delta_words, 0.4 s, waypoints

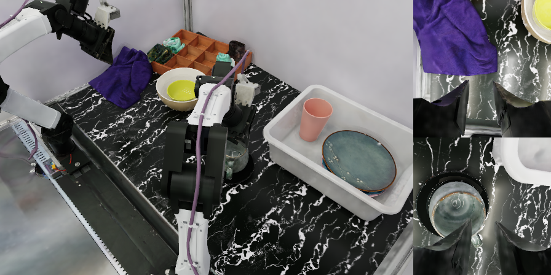R 96 687 578, 48 83 28, 80 -28 -54, 30. L -320 622 877, 43 75 50, 76 0 -65, 30. Camera 823, 0 76 65, 100 0 0

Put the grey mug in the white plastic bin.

R right 12 down 58 near 10 tipnear 1 tipleft 1 close 1 L right 0 tipaway 0 close 1
